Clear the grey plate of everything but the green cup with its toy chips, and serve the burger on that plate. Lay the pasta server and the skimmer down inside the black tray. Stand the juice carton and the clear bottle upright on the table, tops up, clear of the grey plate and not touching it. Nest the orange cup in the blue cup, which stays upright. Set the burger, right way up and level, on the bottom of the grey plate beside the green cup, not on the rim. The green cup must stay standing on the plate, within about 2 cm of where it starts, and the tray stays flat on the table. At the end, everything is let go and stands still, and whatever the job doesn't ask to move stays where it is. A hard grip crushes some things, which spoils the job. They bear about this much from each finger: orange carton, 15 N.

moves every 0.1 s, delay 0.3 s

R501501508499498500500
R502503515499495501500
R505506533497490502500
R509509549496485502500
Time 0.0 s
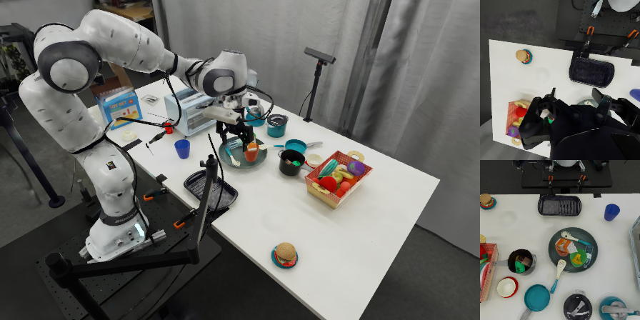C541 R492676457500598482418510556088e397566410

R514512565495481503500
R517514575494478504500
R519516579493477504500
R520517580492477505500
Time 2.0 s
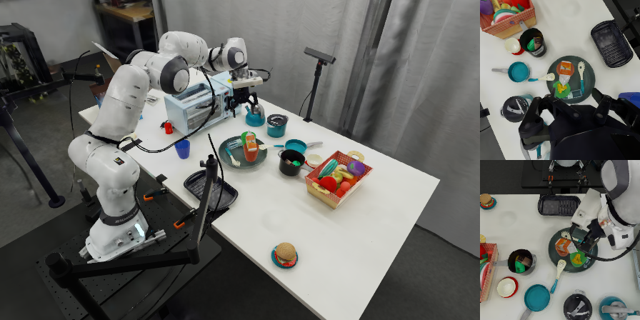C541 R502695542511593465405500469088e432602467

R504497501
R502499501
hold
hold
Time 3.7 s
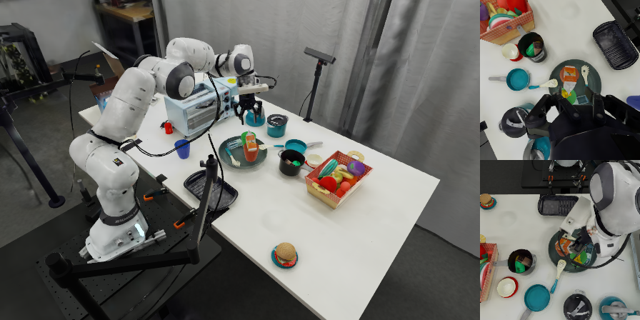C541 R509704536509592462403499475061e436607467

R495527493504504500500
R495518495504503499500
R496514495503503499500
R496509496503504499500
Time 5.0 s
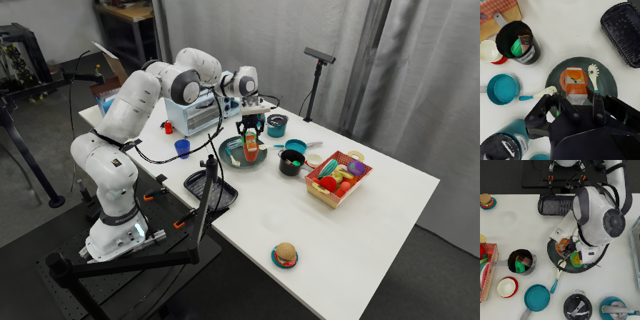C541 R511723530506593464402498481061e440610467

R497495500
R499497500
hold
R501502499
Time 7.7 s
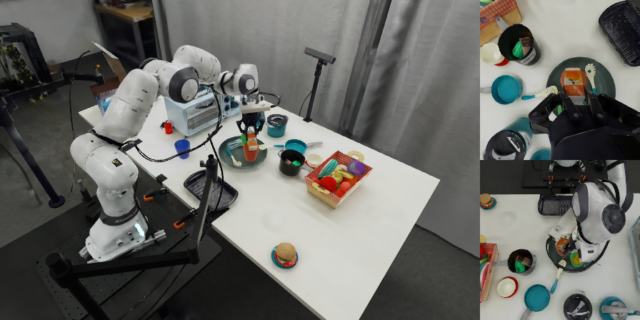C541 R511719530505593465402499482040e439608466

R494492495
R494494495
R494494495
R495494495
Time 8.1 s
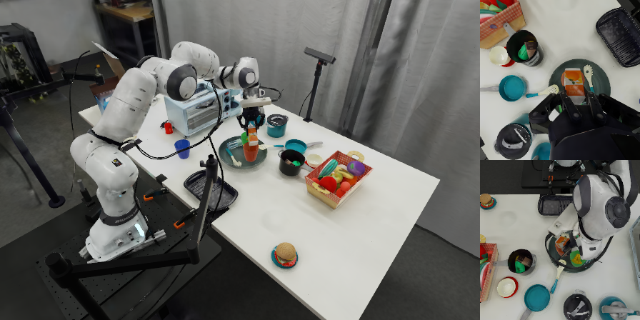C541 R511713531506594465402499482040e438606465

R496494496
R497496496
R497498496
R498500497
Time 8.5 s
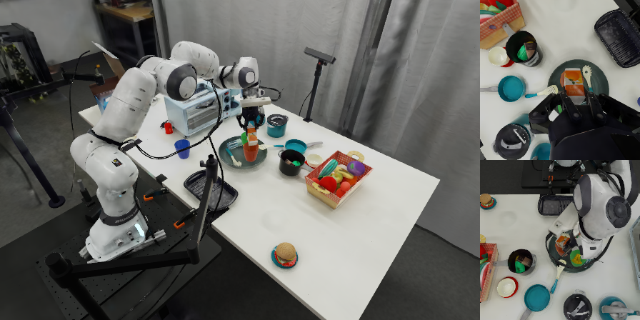C541 R510712531505593465402498482040e438606465

R499501498
hold
hold
R502501502
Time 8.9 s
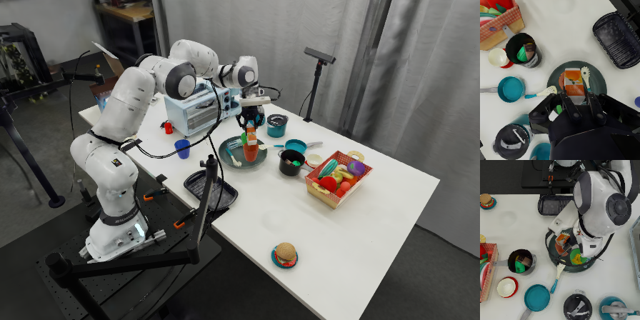C541 R510711529505593464402498482040e437605464

R502501502
R502501502
R502501502
R502501502
R502501502
R502501502
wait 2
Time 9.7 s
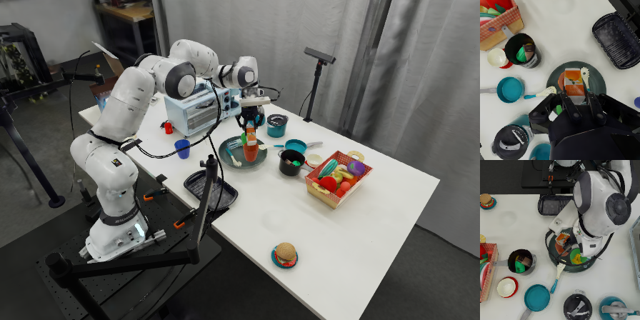C541 R509711529504593464402498482040e437604464

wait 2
R502494498501502498500
R503487497502504497500
R507484489507513493500
R509482481511521490500
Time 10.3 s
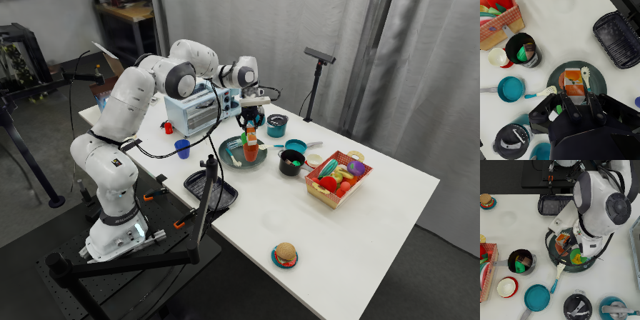C541 R510711530505593465402498482040e437604464

R511487470515529487500
R511491463518533486500
R509497459520536485500
R507502458520537484500
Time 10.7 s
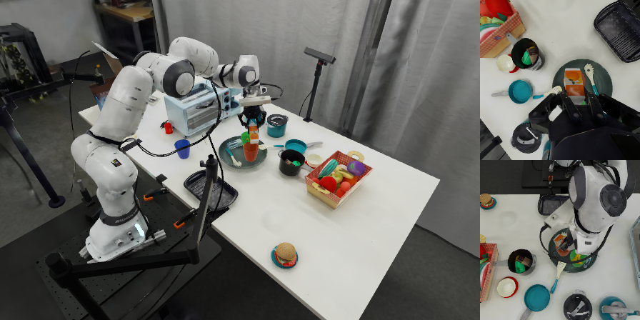C541 R515708528509596473400509498040e436599460

R505506458521538484500
R504508460521538484500
R506510461521538484500
R507511462520537484500
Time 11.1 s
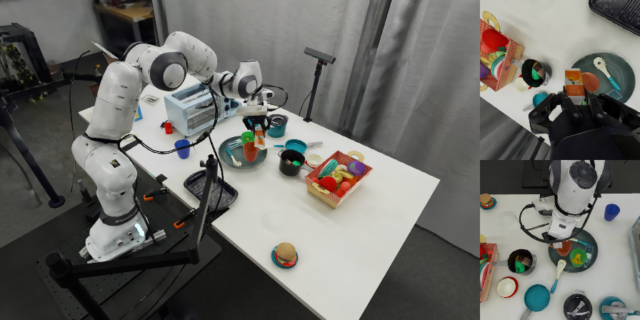C541 R521708520518598487407521531040e434590453

R508513463519536484500
R509515465519536484500
R511517467519535484500
R513520469519535483500
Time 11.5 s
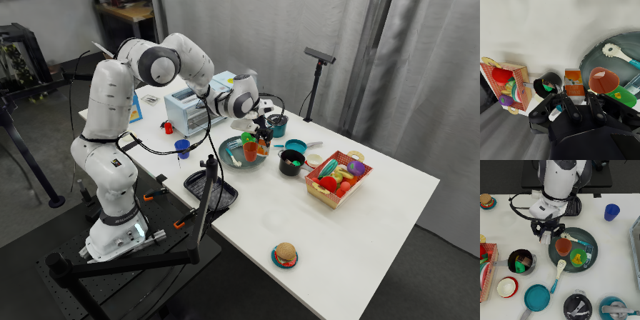C541 R527713508534594501435522573040e430586449

R515526472518533484500
R518530475517532484500
R519532481513526485500
R520532485510522486500
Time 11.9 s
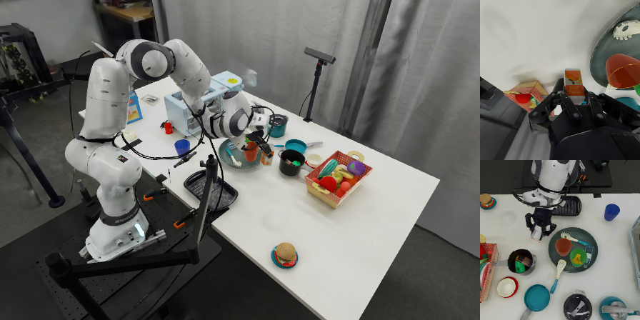C541 R530718496549587505470512595040e426589456

R518529493506514489500
R516525498503508492500
R514518501501504494500
R515511504500502495500
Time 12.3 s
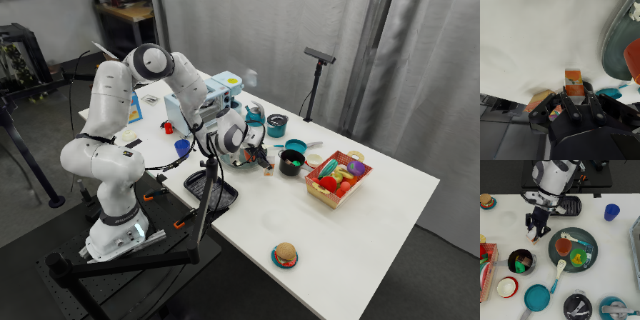C541 R532727490558582503493501600040e422598469

R514504506499501496500
R512500508499500497500
R511498508
R510498507
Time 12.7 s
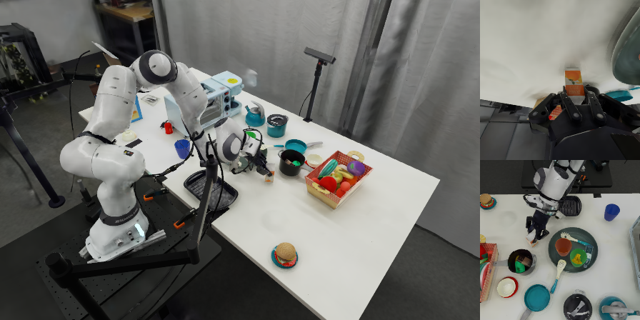C541 R533734488561580502498499600040e421607476

R509498506
R509498506
R508499505
R506500502
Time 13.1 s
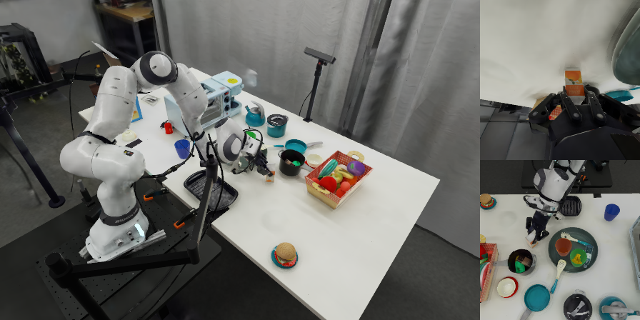C541 R533734489561579502498499600040e422608476

R504500500
hold
hold
hold
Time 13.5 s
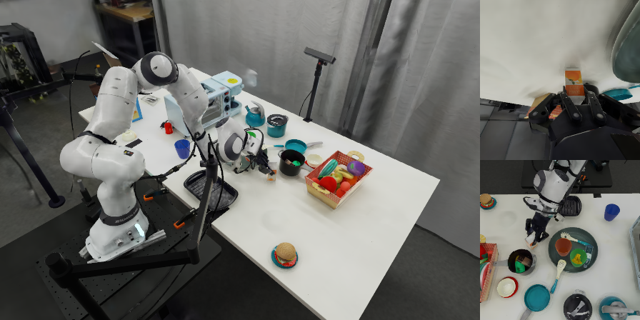C541 R536734490562578502498499600040e422609477

R498500499
hold
hold
hold
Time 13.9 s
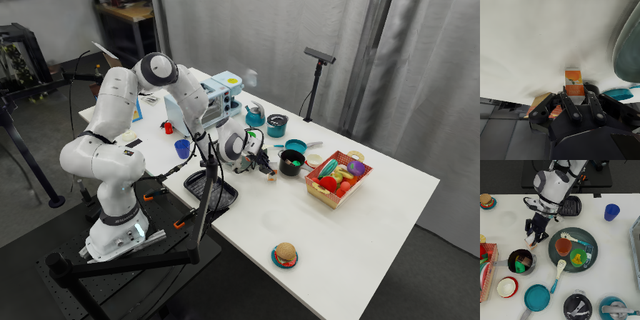C541 R536734490563578502498500600040e421610478

hold
R499499500500500500526
R499499500501500500526
R499499500500500500523
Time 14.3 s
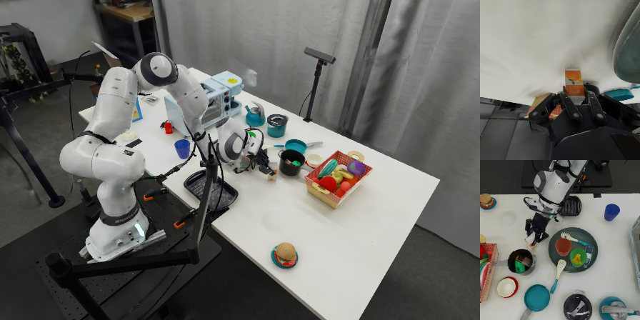C541 R536734490563578501498500600040e421610478

R499499500500500500514
R493492500500500500505
R487485499
R474472501501501503500
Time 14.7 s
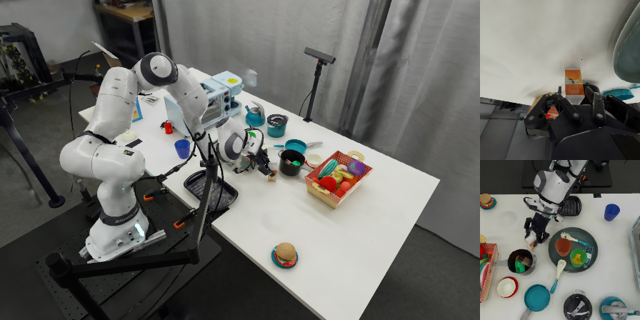C541 R536734490563578501498500600064e421610478

R461462503502502506500
R452457510503504512500
R447455516505505517500
R448461523506505523500
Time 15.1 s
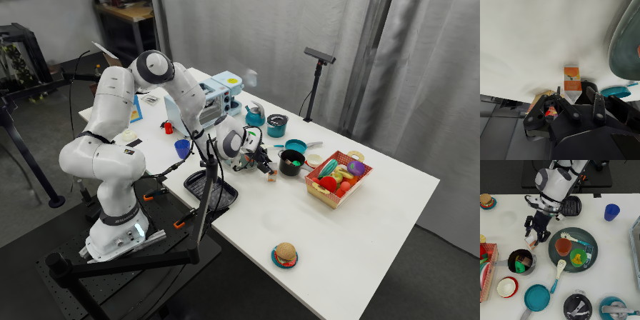C541 R534730491564577501499500600067e418606477

R451466528508504526500
R459473533510504529500
R469475536510505529500
R480479538510505528500
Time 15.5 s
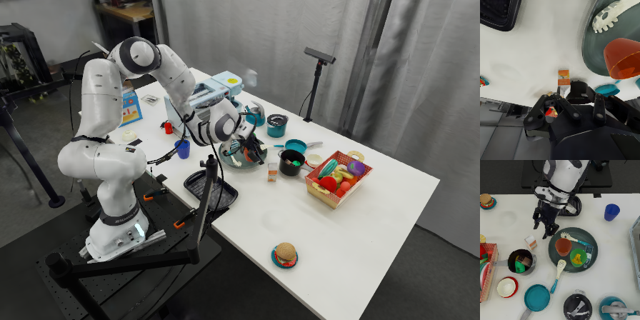C541 R521720496552585498507498600067e413591466

R487486539509505526500
R493494534507504521500
R497501529505503517500
R503504519503501510500
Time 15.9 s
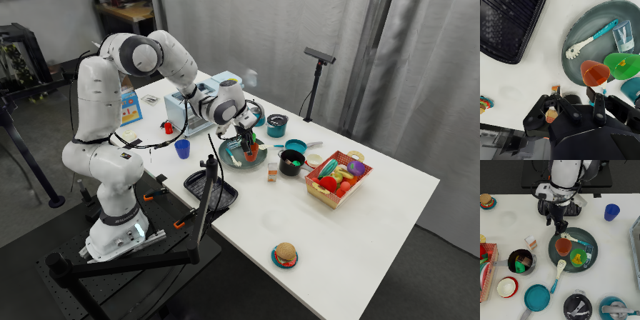C541 R509715506523597503517492598067e419581451

R507506511502500505500
R509505506
R509504503
R508502503
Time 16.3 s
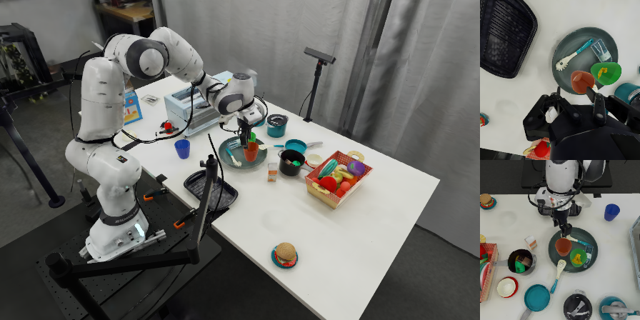C541 R506713514507599508523491597067e423582449

R508501503
R507501502
R505501501
R503501501
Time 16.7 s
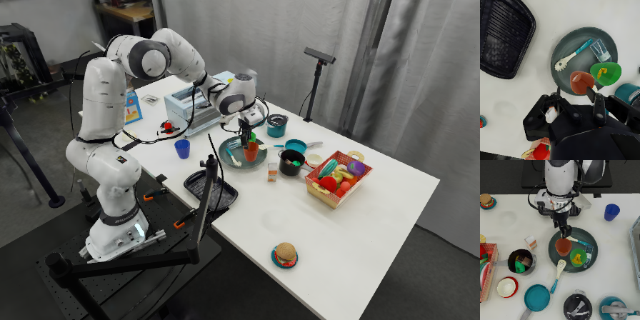C541 R506714514506599508523490597067e424583450

hold
hold
hold
hold
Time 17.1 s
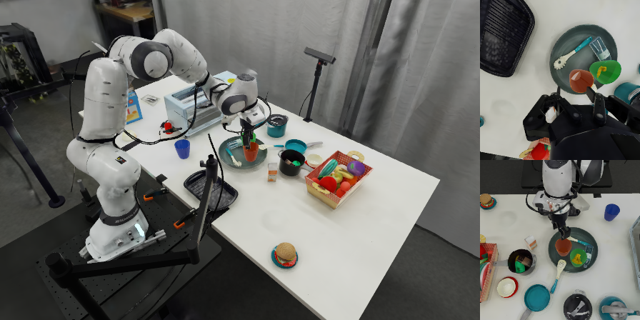C541 R508714515506599509523490597067e425584450

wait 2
R500507499501500500470
R500515499503500501470
R502527500504500501473
R504537500505500500483
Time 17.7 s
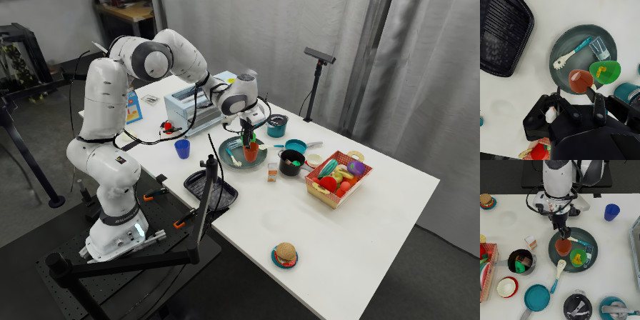C541 R508715515505599509523490597065e425584451

R506537501504500498493
R506533502502500497500
R506524503501500497500
R505516505501500497500
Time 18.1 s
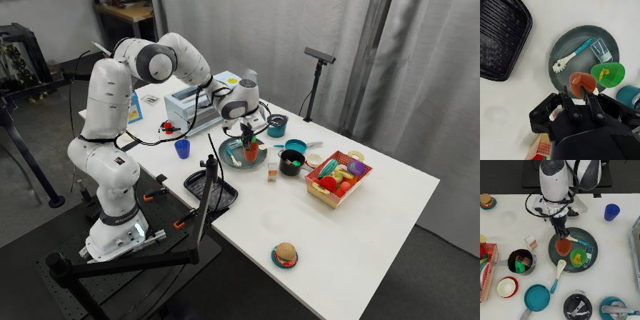C541 R507721515502599513523487596037e428586452

R506508505502500497500
R506504504502500497500
R507501503501500497500
R506500502501500497500
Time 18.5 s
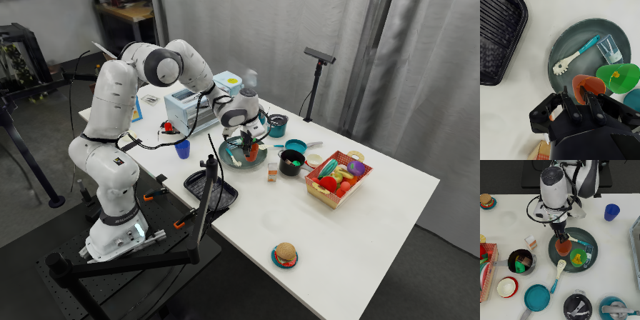C541 R507729515502599513523487596037e431590455

R506501502501500497500
R505501501
R504502501
R502501500
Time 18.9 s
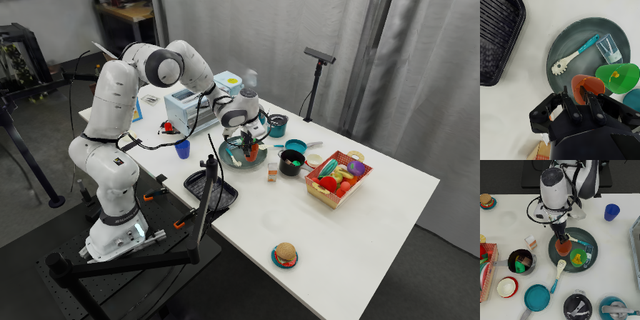C541 R508729516502599513523487596037e431591455

hold
hold
hold
hold
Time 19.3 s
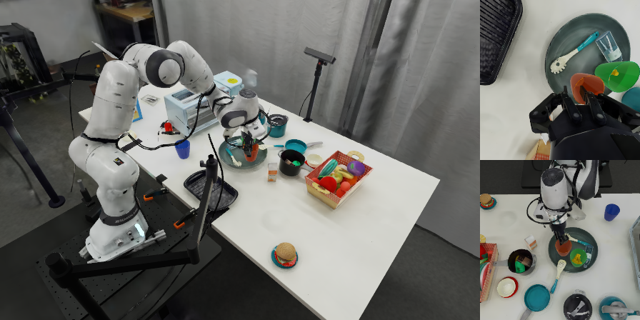C541 R509730516504599514523485596037e431591456

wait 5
R499500499500500500464
R499499499500500500464
R499499499500500500467
R499499499500500500477
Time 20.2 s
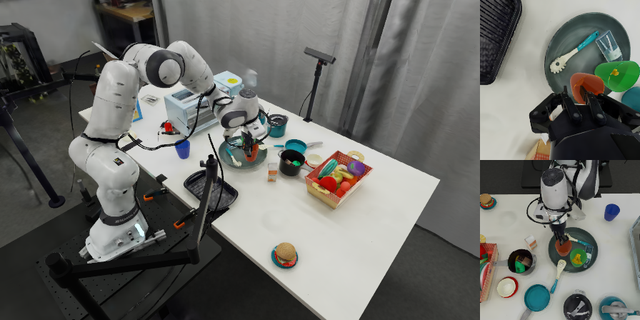C541 R509730516505599514523485596035e431591456

R499499499500500500487
hold
hold
hold
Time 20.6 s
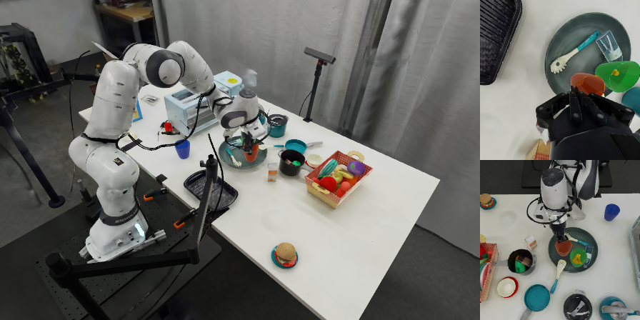C541 R509730516505599514523485596004e431591455

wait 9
R500490500
R500480500
R500461500
R499446498
R489443496498499502497
R480446496498498502497
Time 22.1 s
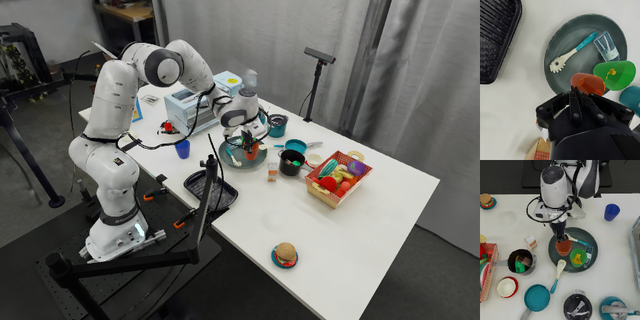C541 R509727517505599515522484596004e430589454

R457457497497493502497
R439466499497489502497
R422478500497485502497
R413484500497483502497
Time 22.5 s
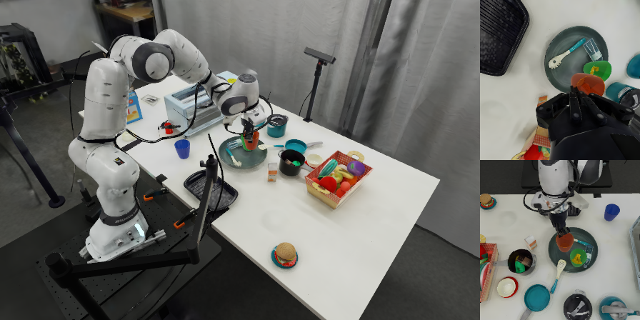C541 R508711518505598517518483597004e425582448

R409491499497481502497
R410494499497480501497
R413497499498480500497
R416499500499480500497
